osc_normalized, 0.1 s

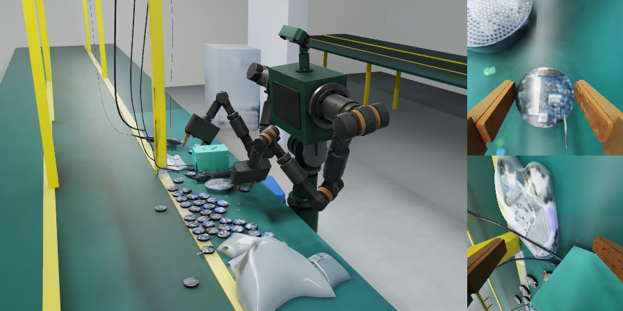R 353 -428 82, 55 0 -83, -83 2 -55, 72. L 252 3 43, 0 -55 -84, -100 1 0, 45. Camera 921 1670 832, -33 -88 -34, -94 35 0

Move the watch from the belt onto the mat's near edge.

[0.000, 0.000, 0.000, 0.000, 0.000, 0.000, -0.97, -0.002, -0.005, -0.012, 0.000, 0.000, 0.000, -0.13]
